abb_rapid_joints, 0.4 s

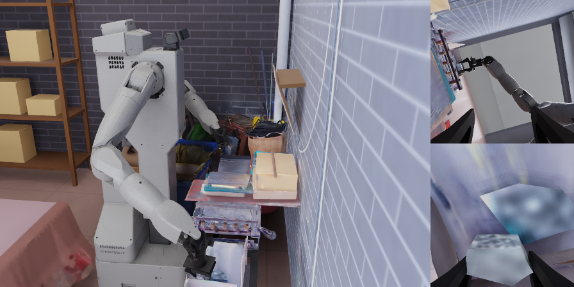R joints 19 -57 -5 66 11 18 67, 334 -668 -39, 8 32 -94, 97 -25 -1, 52. L joints 1 67 -48 -116 108 19 41, 336 105 221, 21 -97 12, -25 6 97, 54. Camera 509 -1811 905, -10 93 -34, 99 11 0
T_ROB_R: MoveAbsJ [19.1,-56.6,-4.8,65.7,11.2,17.8,67.1], vmax, fine, tool0;
T_ROB_R: g_MoveTo 52.0;
T_ROB_L: MoveAbsJ [0.8,67.0,-48.1,-115.6,107.7,19.1,41.4], vmax, fine, tool0;
T_ROB_L: g_MoveTo 54.4;

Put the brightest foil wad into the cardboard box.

T_ROB_R: MoveAbsJ [17.4,-55.4,-3.5,64.1,11.9,18.7,66.6], vmax, fine, tool0;
T_ROB_R: g_MoveTo 68.4;
T_ROB_L: g_MoveTo 56.0;
